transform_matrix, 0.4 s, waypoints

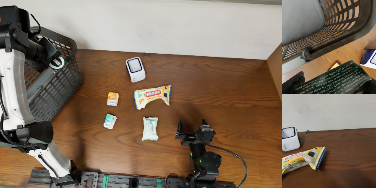R 241 -229 185, 99 11 -8, 10 -99 -8, 98. L 394 324 346, 47 1 -88, 64 -69 33, 57. Camera 1 -30 847, 48 2 -88, 7 -100 1
right matrix: 0.083 0.103 0.991 0.241 -0.071 -0.992 0.109 -0.229 0.994 -0.080 -0.075 0.185; gripper: 0.098
left matrix: 0.605 0.641 0.472 0.394 0.723 -0.691 0.011 0.324 0.333 0.334 -0.881 0.346; gripper: 0.057

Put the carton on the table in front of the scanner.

right matrix: 0.083 0.102 0.991 0.241 -0.071 -0.992 0.108 -0.229 0.994 -0.080 -0.075 0.185
left matrix: 0.823 0.536 0.187 0.361 0.553 -0.832 -0.045 0.197 0.132 0.140 -0.981 0.259; gripper: 0.046
